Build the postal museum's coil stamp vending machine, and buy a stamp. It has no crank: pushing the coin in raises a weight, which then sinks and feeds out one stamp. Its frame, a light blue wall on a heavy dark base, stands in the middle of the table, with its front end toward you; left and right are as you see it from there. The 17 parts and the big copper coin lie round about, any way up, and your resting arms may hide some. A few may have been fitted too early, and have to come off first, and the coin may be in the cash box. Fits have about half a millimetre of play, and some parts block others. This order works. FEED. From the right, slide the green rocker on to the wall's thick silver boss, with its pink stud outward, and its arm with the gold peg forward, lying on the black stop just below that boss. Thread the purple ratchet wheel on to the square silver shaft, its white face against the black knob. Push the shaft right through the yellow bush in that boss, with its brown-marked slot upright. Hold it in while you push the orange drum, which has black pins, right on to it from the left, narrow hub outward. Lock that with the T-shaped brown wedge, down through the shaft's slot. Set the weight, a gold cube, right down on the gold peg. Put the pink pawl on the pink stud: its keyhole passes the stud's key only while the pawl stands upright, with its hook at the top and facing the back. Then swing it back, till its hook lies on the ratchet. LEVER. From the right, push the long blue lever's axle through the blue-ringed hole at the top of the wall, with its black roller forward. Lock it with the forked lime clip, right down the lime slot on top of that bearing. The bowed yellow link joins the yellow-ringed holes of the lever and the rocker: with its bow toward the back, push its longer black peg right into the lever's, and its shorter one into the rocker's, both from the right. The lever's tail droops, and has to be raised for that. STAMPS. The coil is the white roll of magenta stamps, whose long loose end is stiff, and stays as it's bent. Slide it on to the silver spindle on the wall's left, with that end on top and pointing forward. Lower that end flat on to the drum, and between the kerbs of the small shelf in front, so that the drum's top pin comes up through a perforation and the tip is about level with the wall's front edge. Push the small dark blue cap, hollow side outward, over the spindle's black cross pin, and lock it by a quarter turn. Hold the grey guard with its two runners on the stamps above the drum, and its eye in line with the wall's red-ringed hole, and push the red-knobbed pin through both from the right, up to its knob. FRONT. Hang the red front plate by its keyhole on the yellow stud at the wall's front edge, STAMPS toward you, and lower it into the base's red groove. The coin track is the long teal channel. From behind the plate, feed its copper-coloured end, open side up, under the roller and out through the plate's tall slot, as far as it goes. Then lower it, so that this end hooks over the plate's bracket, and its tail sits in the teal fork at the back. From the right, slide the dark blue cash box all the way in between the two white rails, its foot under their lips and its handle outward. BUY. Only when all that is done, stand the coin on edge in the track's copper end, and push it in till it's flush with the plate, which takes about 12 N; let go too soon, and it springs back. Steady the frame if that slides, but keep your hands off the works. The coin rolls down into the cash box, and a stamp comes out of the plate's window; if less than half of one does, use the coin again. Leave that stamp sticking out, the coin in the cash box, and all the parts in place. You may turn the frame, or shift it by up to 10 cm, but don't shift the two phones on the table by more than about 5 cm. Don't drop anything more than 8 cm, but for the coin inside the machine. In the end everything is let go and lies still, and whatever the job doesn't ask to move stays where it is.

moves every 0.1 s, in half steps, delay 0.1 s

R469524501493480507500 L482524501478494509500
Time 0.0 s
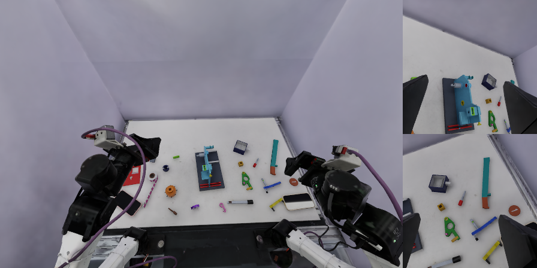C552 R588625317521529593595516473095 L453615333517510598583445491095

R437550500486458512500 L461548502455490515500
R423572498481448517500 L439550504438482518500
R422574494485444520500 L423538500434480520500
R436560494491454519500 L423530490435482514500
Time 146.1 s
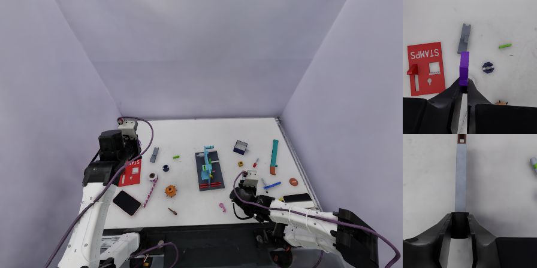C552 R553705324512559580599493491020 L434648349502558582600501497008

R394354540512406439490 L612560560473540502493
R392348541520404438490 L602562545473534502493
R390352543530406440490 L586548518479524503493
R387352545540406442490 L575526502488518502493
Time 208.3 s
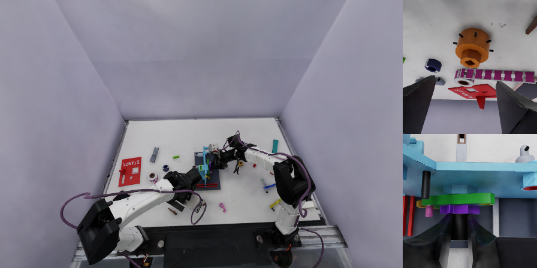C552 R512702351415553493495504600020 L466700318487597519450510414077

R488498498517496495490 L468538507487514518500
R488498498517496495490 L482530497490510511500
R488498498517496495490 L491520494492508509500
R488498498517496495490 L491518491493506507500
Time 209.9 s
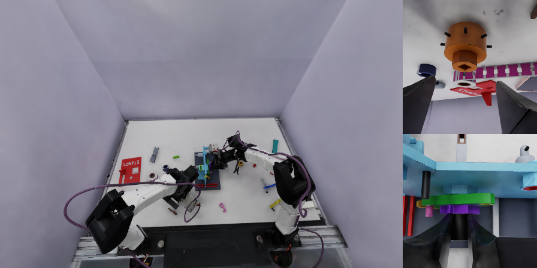C552 R512702351415553493495504600020 L460705320478597514443499417077

R488498498517496495490
R488498498517496495490 L503518505
R488498498517496495490 L503534509501500496500
R488498498517496495490 L504546511
R488498498517496495490 L508536513503500494500
R488498498517496495490 L513528518505502493500
R488498498517496495490 L513524518507502493500
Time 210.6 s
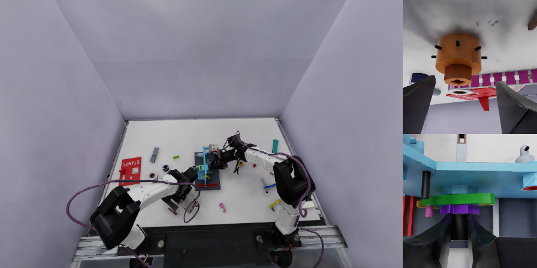C552 R512702351415553493495504600020 L458711320476596512444496417077

R488498498517496495490 L508524515505502493500
R488498498517496495490 L506522511505502495500
R488498498517496495490 L506518511503502494500
R488498498517496495490 L506518511503502496500
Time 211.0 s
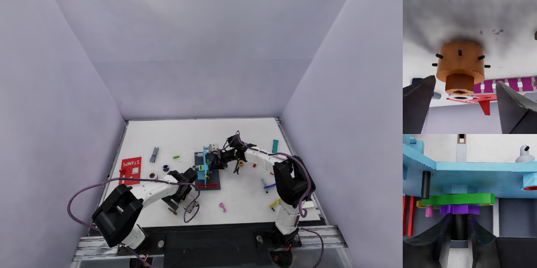C552 R512702351415553493495504600020 L458714321477597512445497417077

R488498498517496495490 L505520509
R488498498517496495490 L503520507
R488498498517496495490 L505514507
R488498498517496495490 L507508509503502494500
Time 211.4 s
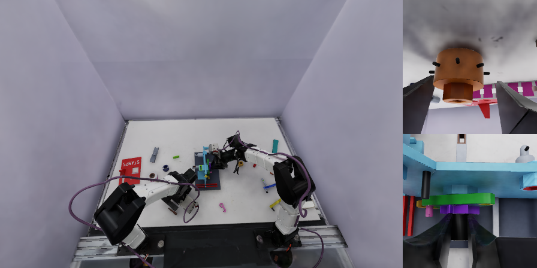C552 R512702351415553493495504600020 L457716321476596512445496417077

R488498498517496495490 L508506511503502494500
R488498498517496495490 L509504509
R488498498517496495490 L509504508
R488498498517496495490 L509504508
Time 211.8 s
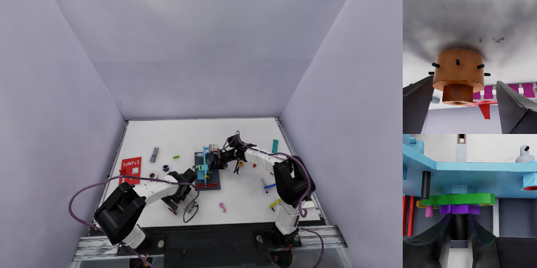C552 R512702351415553493495504600020 L457716321477597512445497417077

R488498498517496495490 L509504506
R488498498517496495490 L508504503
R488498498517496495490 L504502501
R488498498517496495490
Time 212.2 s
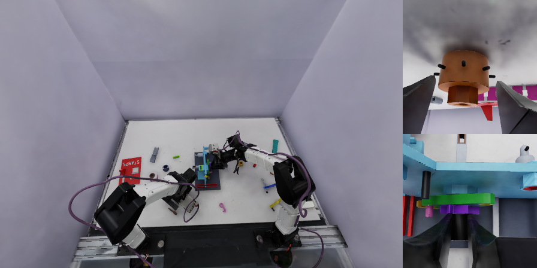C552 R512702351415553493495504600020 L458717322478597513444499417077

R488498498517496495490
R488498498517496495490
R488498498517496495490 L500500500500500500465
R488498498517496495490 L498500500500500502465
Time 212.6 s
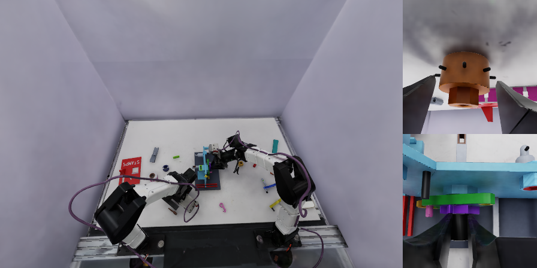C552 R512702351415553493495504600020 L459717322479597513444499417072

R488498498517496495490 L500500500500500502474
R488498498517496495490 L498500500500500502488
R488498498517496495490 L498500500500500502488
R488498498517496495490 L500500500500500500488
R488498498517496495490
R488498498517496495490
R488498498517496495490
R488498498517496495490
R488498498517496495490
R488498498517496495490
R488498498517496495490
R488498498517496495490
R488498498517496495490 L493482493495500503490
R488498498517496495490 L486464484491500507490
R488498498517496495490 L492442485490500496490
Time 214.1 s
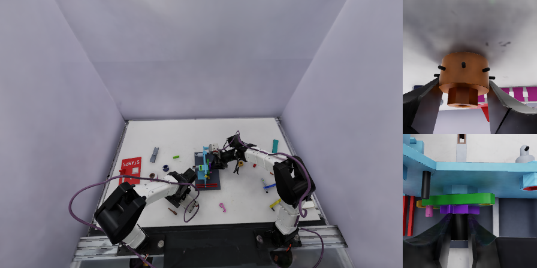C552 R512702351415553493495504600020 L458717322478597512444498417054

R488498498517496495490 L504420490490498484490
R488498498517496495490 L498412498494490459490
R488498498517496495490 L486414498493480440490
R488498498517496495490 L465422492500472427490
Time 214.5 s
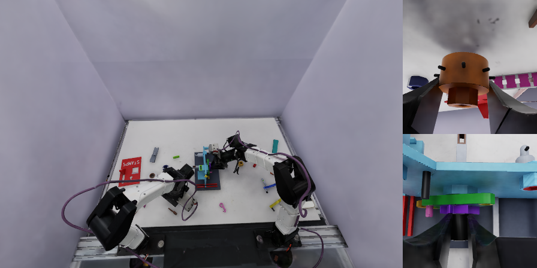C552 R512702351415553493495504600020 L456709321486599507447499415054

R488498498517496495490 L459426489507470420490
R488498498517496495490 L482434501517478418490
R488498498517496495490 L504444511525484417490
R488498498517496495490 L532452544535494419490
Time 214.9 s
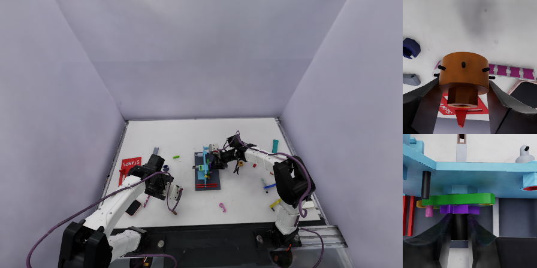C552 R512702351415553493495504600020 L446698322518597515470520407054

R488498498517496495490 L547452572546498416490
R488498498517496495490 L559452603553504419490
R488498498517496495490 L566448620559510424490
R488498498517496495490 L575452623558518430490
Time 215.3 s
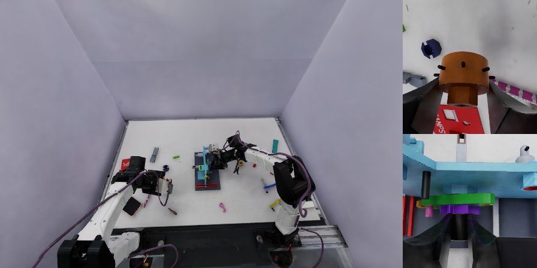C552 R512702351415553493495504600020 L447696328547583530489539409054

R488498498517496495490 L578458620553522434490
R488498498517496495490 L582464606549526437490
R488498498517496495490 L584464596547528437490
R488498498517496495490 L585466578544532440490
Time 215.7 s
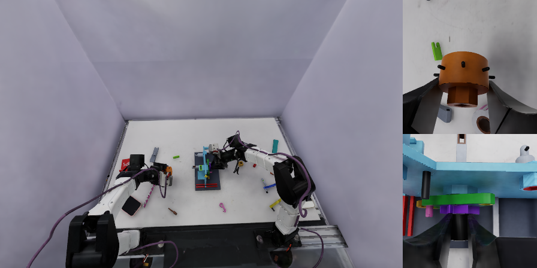C552 R512702351415553493495504600020 L456698343569562538496556417054

R488498498517496495490 L585466564542536442490
R488498498517496495490 L584466544539538446490
R488498498517496495490 L582464529539540447490
R488498498517496495490 L583470513532538452490
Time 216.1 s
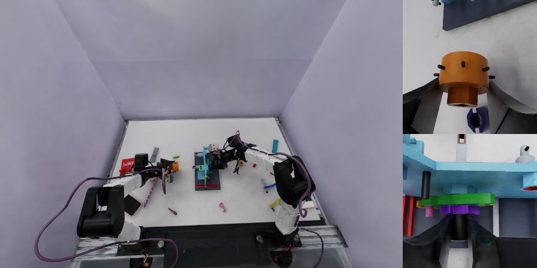C552 R512702351415553493495504600020 L464703351585540535502564423054

R488498498517496495490 L580478505527534460490
R488498498517496495490 L580474495519528471490
R488498498517496495490 L579470486514524478490
R488498498517496495490 L561460487513518484490
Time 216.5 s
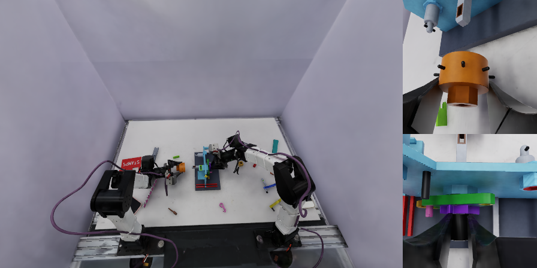C552 R512702351415553493495504600020 L474707351593525527503567426054

R488498498517496495490 L540460492512514488490
R488498498517496495490 L519466497510510489490
R488498498517496495490 L513470496508508491490
R488498498517496495490 L513474494506508491490
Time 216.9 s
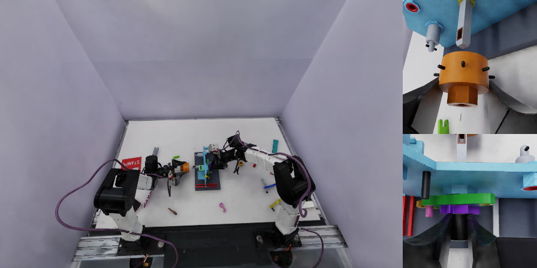C552 R512702351415553493495504600020 L479705351595522524503569428054

R488498498517496495490 L513476494505508493490
R488498498517496495490 L511480494505508495490
R488498498517496495490 L509486495503506496490
R488498498517496495490 L507490497
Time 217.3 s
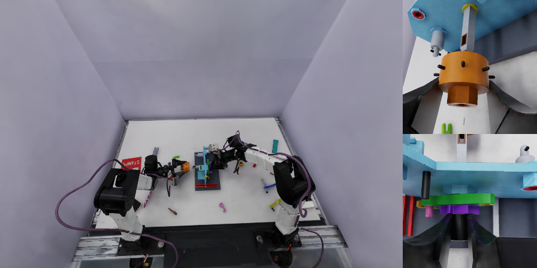C552 R512702351415553493495504600020 L480703350596519522503570429054

R488498498517496495490 L504492499
R488498498517496495490 L502494500
R488498498517496495490 L500496502
R488498498517496495490 L499496504
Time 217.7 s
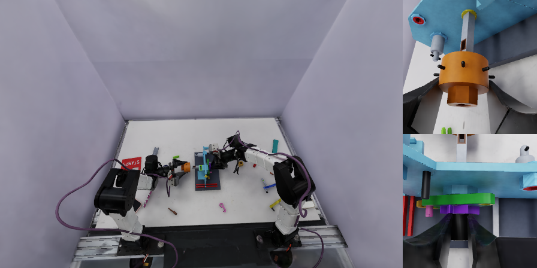C552 R512702351415553493495504600020 L481703350596518521502570429054

R488498498517496495490 L499496504
R488498498515496494490 L499496504
R488498498517496495490 L499496504
R488498498517496495490 L499496504
R488498498517496495490 L499496504
R488498498517496495490 L500496502
R488498498517496495490 L500498502
R488498498517496495490
R488498498517496495490
R488498498517496495490 L498502502
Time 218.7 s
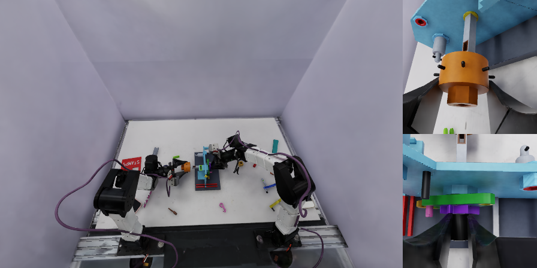C552 R512702351415553493495504600020 L481702350596518521502571430054

R488498498515496494490 L498502502
R488498498515496494490 L498504502
R488498498517496495490 L504504503
R488498498517496495490 L508506503
R488498498517496495490 L514506502
R488498498517496495490 L515508505502498502490
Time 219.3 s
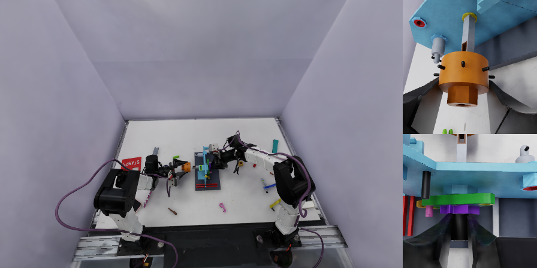C552 R512702351415553493495504600020 L481702350596518520502571429054

R488498498517496495490 L509508506
R488498498517496495490 L503508507
R488498498515496494490 L501508506
R488498498515496494490 L501508504
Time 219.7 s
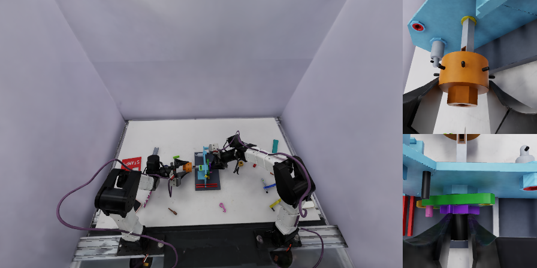C552 R512702351415553493495504600020 L483702350596518520501571430054

R488498498517496495490 L501508504
R488498498517496495490 L501508504
R488498498515496494490 L502508502
R488498498517496495490 L502508500
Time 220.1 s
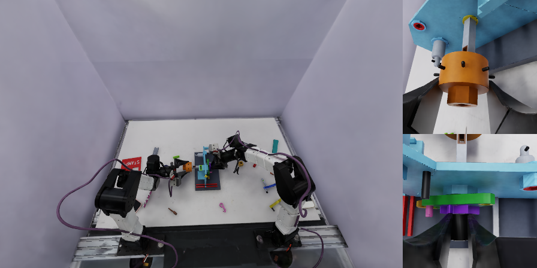C552 R512702351415553493495504600020 L483702350596518521502572430054

R488498498515496494490 L500508500
R488498498515496494490 L500506498
R488498498515496494490 L500504498
R488498498515496494490
